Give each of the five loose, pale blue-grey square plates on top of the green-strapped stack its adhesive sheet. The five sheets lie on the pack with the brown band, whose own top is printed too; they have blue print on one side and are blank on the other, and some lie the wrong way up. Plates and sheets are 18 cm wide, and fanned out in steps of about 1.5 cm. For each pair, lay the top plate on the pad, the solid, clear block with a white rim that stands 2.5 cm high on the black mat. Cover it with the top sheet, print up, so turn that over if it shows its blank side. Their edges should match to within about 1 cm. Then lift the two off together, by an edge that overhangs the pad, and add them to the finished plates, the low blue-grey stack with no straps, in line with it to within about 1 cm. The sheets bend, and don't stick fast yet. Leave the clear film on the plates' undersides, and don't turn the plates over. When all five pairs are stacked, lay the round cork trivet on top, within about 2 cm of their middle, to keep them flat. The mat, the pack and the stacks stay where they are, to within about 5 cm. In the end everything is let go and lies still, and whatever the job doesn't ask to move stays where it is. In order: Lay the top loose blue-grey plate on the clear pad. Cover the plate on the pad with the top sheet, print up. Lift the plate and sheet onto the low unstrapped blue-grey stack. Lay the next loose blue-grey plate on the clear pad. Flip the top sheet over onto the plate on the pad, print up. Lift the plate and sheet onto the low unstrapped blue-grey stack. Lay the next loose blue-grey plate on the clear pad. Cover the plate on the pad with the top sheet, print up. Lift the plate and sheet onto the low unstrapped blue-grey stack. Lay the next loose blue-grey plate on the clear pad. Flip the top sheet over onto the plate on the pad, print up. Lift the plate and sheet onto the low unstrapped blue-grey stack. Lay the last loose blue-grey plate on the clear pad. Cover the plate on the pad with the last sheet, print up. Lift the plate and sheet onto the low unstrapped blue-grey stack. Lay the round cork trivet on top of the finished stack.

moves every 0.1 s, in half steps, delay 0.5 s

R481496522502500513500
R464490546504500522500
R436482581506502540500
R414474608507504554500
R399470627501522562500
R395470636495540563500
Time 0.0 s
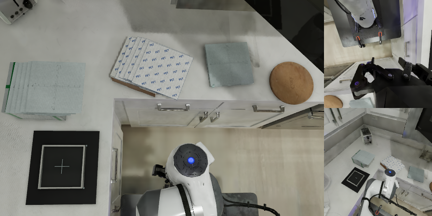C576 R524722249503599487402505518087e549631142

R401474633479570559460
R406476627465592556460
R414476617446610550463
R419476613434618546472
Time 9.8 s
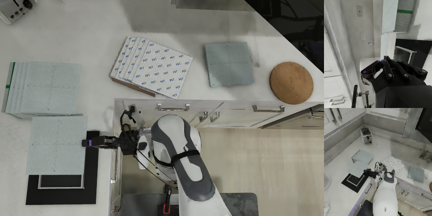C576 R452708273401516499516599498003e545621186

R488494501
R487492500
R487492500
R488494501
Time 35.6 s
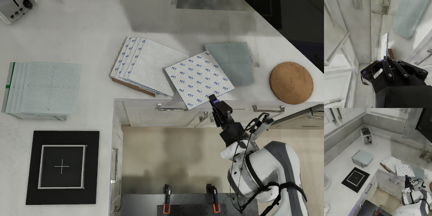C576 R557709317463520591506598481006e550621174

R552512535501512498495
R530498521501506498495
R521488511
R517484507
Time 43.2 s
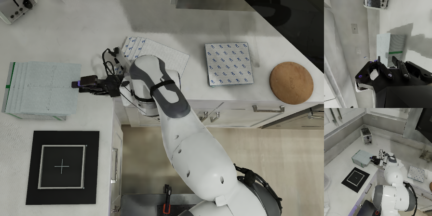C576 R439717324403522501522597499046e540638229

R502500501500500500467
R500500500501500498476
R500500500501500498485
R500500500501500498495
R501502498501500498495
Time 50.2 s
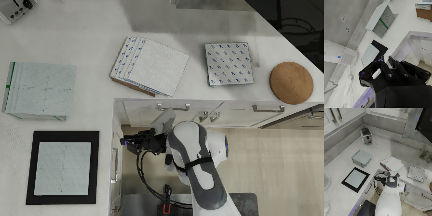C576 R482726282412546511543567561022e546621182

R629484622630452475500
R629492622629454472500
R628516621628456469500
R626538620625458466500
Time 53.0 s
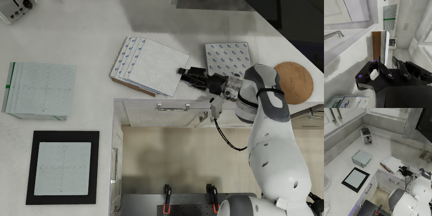C576 R530729342412529537473404512046e562636226

R499498497
R499498497
R499498497
R499498497
R499498497
R499498497
R499498497
R499498497
R499498497
R499498497500500500460
R499498497500500500460
R499498497500500500460
R499498497500500500467
R500500496500500500476
R500500496500500500485
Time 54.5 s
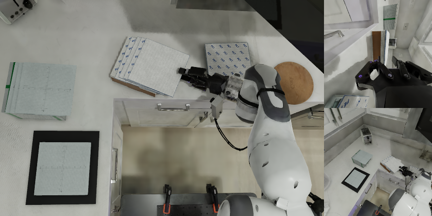C576 R530728342412529537473404512044e562636226

R499500497500500500495
hold
hold
hold
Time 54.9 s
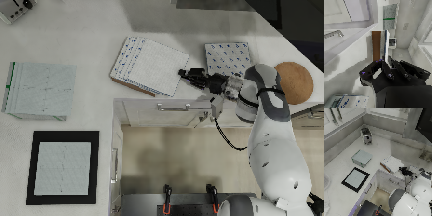C576 R530728342412529537473404512010e562636226

hold
hold
hold
hold
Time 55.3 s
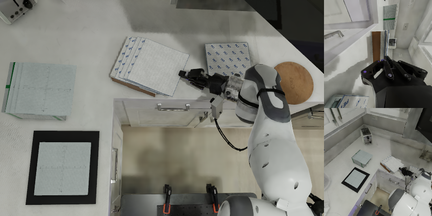C576 R530728341412529537473404512003e562636225

R500482500503500506497
R500464500506500515497
R496434495507500524498
R495414493506500531498
R479398475489500537498
R463388459471500541498
R432390432437500545498
R411394409409498546498
R390410384382498545498
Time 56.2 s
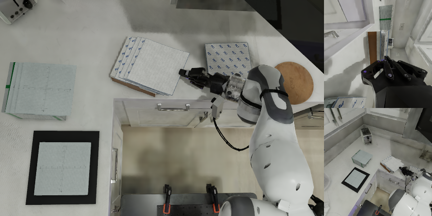C576 R530723341410523538480403510002e562635224

R382424370369498545498
R410448397399498532498
R408464393393500531498
R405476390382500529498
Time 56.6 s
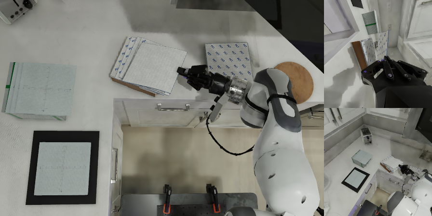C576 R526710338407510536497402521002e562633220

R425486416405502524498
R412490407395500523498
R403494398380500524498
R386508384360500524498
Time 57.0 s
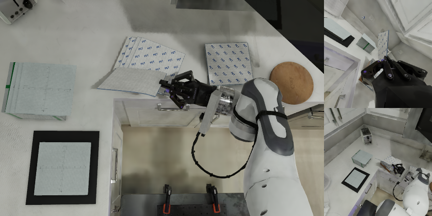C576 R508698320404508527515434574002e555625204

R375518373352500522498
R373538370349500518498
R377552370349500514498
R383570375354502510498
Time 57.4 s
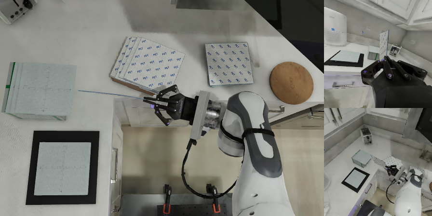C576 R496696306403508521519482596002e550622193

R387582382357502507498
R394590393375500505498
R400596403390500502498
R416588425418498501498
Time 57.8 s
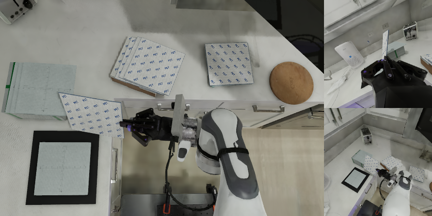C576 R478699287401508512515553584002e546621184

R427582442441498500498
R447554471463498501498
R465530493479500500498
R477510508488500501498
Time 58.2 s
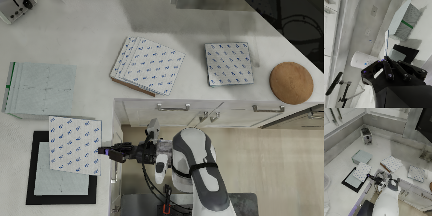C576 R461712268401510505511594532002e544621181

R483500514493500501498
R483496514
R483494514
R483496514
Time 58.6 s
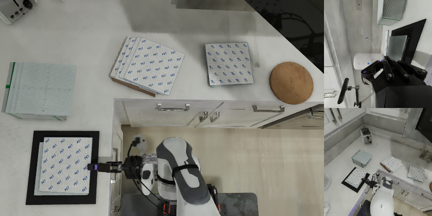C576 R453723257401511501511599504002e542622186

R486498509
R491502504
R496502503
hold
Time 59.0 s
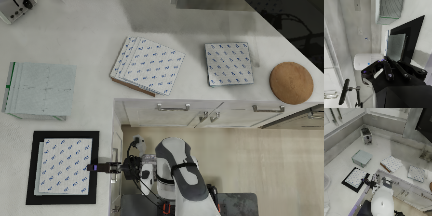C576 R452724257401510501510599501002e542622189

hold
hold
hold
hold
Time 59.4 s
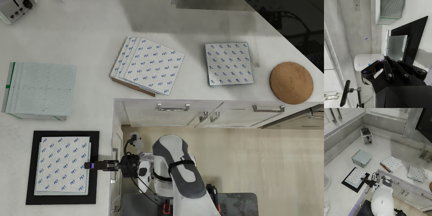C576 R450723259401510500510599500002e542622190

R499512493500500496498
R495524488500502491498
R492538482500502479498
R488546475500500470498
R491542475499500456498
R494532481500500445498
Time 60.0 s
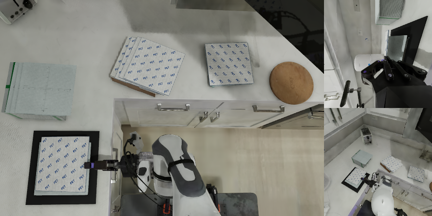C576 R450724259401510500510599499002e542622191

R498516487502500437498
R503506490502498433498
R507500492503498440498
R510500494503498449498
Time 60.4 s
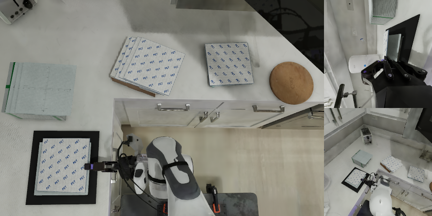C576 R449731258402521501521598499002e541622189

R510504494502500467498
R512508495501500482498
R514510496500500491498
R514510496499498493498
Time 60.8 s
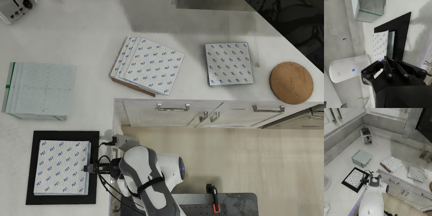C576 R447735256413549501549587498002e540622180

R514510496498498495498
R514510496
R511508497500498496518
R511506497499498497518
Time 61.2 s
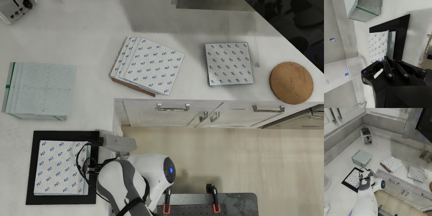C576 R447734256422562502562578499002e540622174

R508506498501500498516
R505502498500500500507
hold
R501496503
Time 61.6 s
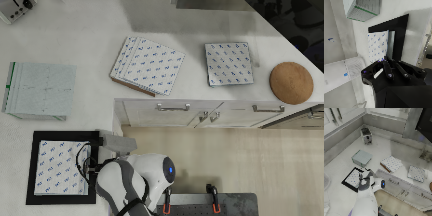C576 R447735256423564501564577498003e540622174

R499496502
R500496500
R498496499
R498496499
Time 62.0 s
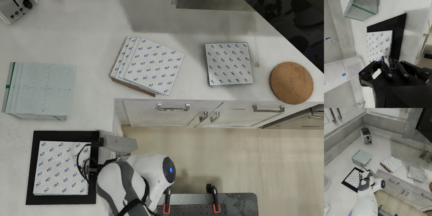C576 R448736255424565501565576499020e540622174

hold
R506498497
R515500497
R527500496
R538502498500498504500
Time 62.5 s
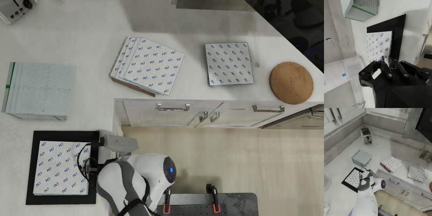C576 R449736256424565501565576499020e540622173

R539504499499498511510
R537508499499498518510
R523514503501498528507
R512518507502498535500
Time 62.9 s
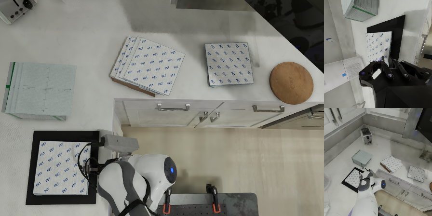C576 R450736256424565502565576499020e540622173

R501522510502498538500
R495526513502498535500
R491522513500500525500
R492518511500500516500
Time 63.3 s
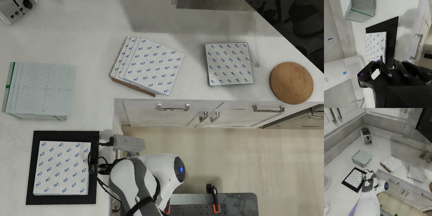C576 R454736256422563501563578498031e541622171

R490510510500500509500
R488502509501500507500
R490498510
R490498510
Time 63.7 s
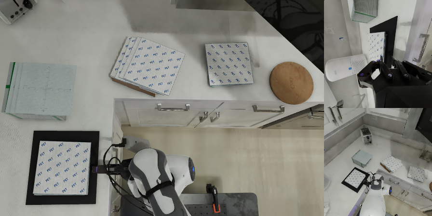C576 R457738256413550501550587499030e541621177

R493502510
R494504506
R495504504
R497502501
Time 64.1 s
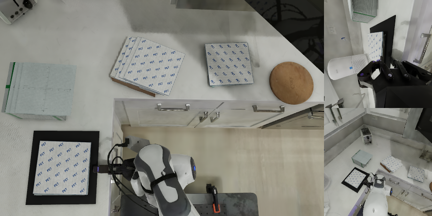C576 R457740256411546500546589499030e541621182

hold
hold
hold
hold
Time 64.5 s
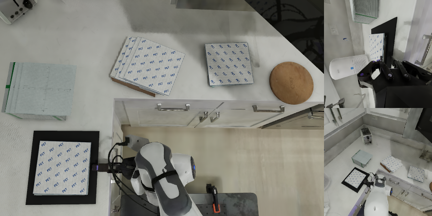C576 R456740257410544501544590499030e541621184

R500498496
hold
hold
hold
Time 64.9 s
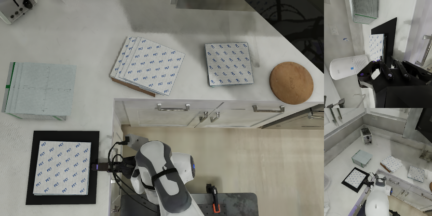C576 R455740258410543500543590499030e541622185

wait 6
R501502498
R501502498
hold
hold
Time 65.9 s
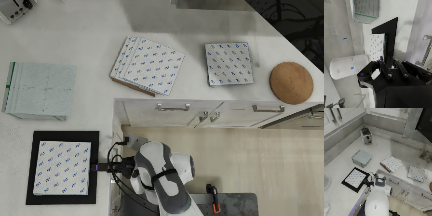C576 R455740257410543500543590499030e541622185

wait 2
R488502501
R475502500
R461504501
R451506503
R449506506
R451510510
R464512512
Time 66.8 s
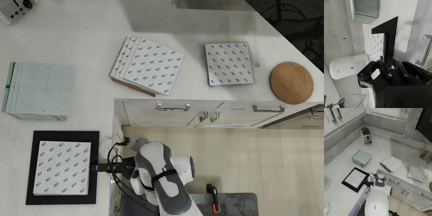C576 R455740257410543501543590499030e541622184

R475512512
R484514512
R487512511
R487512511
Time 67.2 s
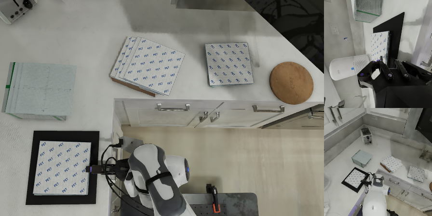C576 R451739256410543501543590499030e540622184

R487510511
R488510509499500497470
R493508508501500498470
R497504505500500500474
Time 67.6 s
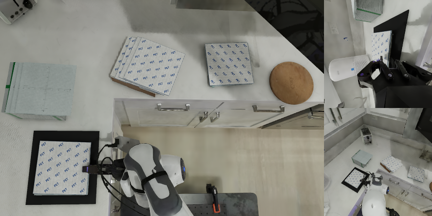C576 R448739256410543501543590499030e540622186

R500502504500500500483
R504500502500500500489
R504502500500500500489
R505502498500500500489
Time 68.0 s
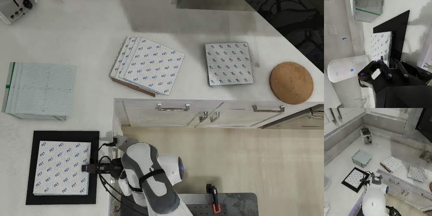C576 R446740257410544501544590499022e539622187

R505502498
R505502498
R505502498
R505502498
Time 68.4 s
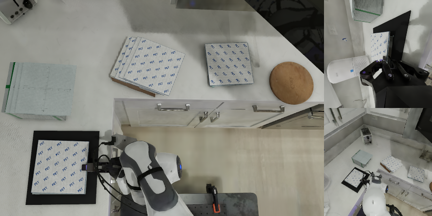C576 R445740257410544501544590499011e539622189

R505484498501500510490
R504466500500500521490
R503438499502500535490
R503414499501500544490
R512394502504502543491
R522382505506506540492
R547372518506514531493
R568364525506520523494
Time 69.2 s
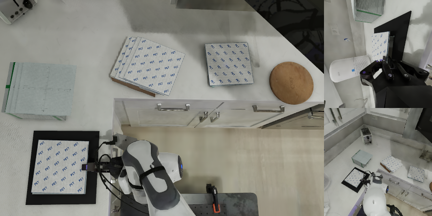C576 R446738258408540500540592498010e539622189

R595368538504528514494
R614370546502534508494
R632392551502538505495
R645416556501542503495
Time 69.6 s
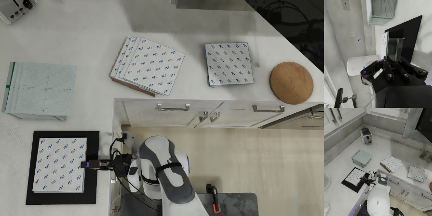C576 R447727260402522502522598497006e541622187

R654450560498544499495
R658472565499544497495
R656486569497544496495
R654492572496546498495
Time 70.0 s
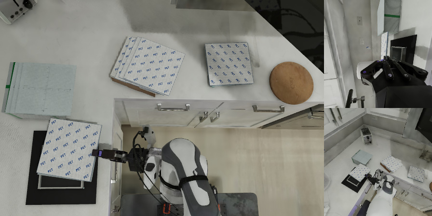C576 R460712270403515518515599497006e544622173

R652494576496546498495
R651494579497546501495
R652492584497546501495
R651492591499546502495
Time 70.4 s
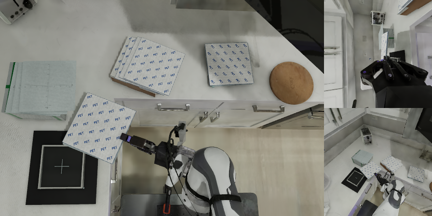C576 R484706282410516541515599494006e545624161

R651494600500546500495
R652498605500546500495
R653502608499548497495
R654506610499548497495
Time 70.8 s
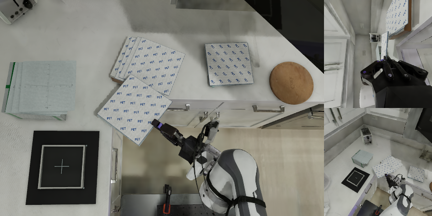C576 R509708294424519562515598488006e544624161

R654508610499546497495
R655510613498546499495
R654522610498546499495
R651534611499544497495
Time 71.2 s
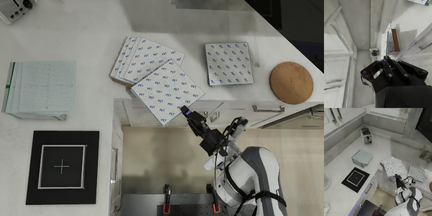C576 R529708305439520577512598484006e545623164

R641552606497540496495
R632566601497538496495
R612566588497532496495
R592560577497526496495
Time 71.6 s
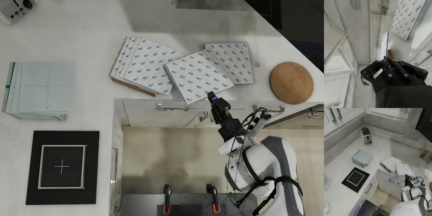C576 R556710320464522591507598479006e548621178

R560536557499516497495
R533514540499510497495
R514494528
R506484519
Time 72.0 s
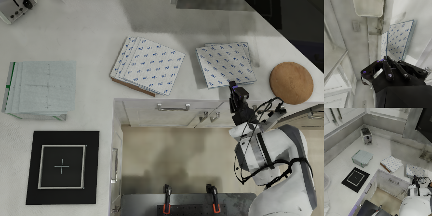C576 R575716330483523596503597477006e553622191

R501480514
R498480512
R497484510
R494488506
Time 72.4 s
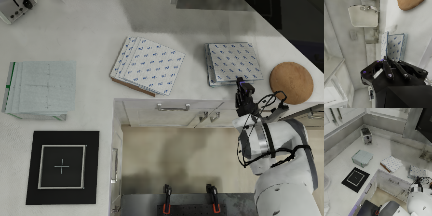C576 R586726338493525596500597475006e558625204

R495494502
R496496498
R500498496
R502498496
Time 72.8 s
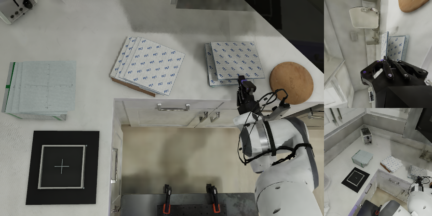C576 R587726339494525597500597475006e559625205

R500498496
R499498497
R497498496
R497498496
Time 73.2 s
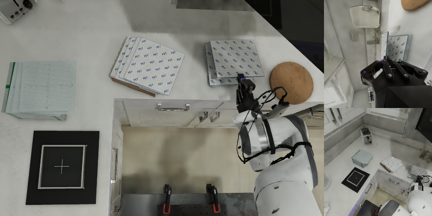C576 R586724340494525597501597475006e558625205

R497500496
R497500496
R497502496
R497502496
hold
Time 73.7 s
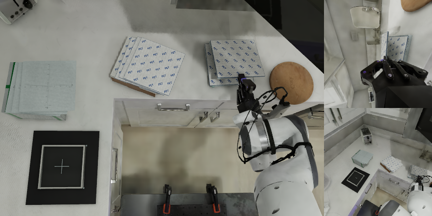C576 R587724340495525597501597475006e558625205

hold
hold
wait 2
R498508499500498500495
R496520500
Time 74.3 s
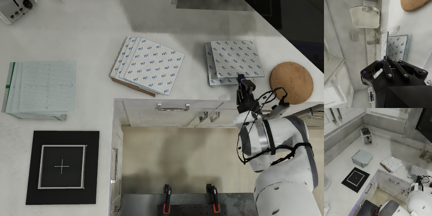C576 R586724340495525597501597475006e558625204

R496528500500496500495
R495536502
R495530504
R498522508
R501514510
R501508510
R503508511
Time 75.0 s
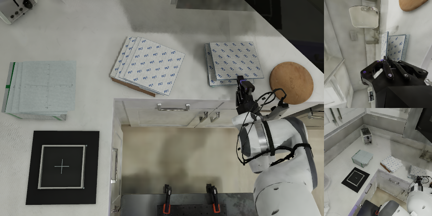C576 R586726339494526596501597474006e558625204

R503508511
R504516509488498498517
R504524509471498498517
R504530509450498496515
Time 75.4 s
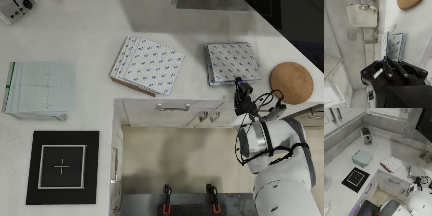C576 R585728338494526596501596474006e559626206

R500532513436498497506
R498528517436500497500
R500526521443504496500
R506520519461506497500
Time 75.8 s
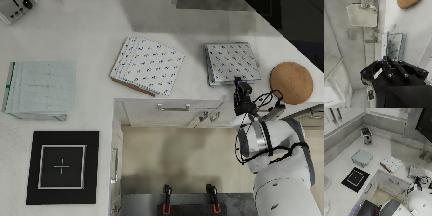C576 R585730339493528596502596472011e559626206

R510516515478508499500
R515510510488508501500
R517504507494508499500
R515498497496508500500
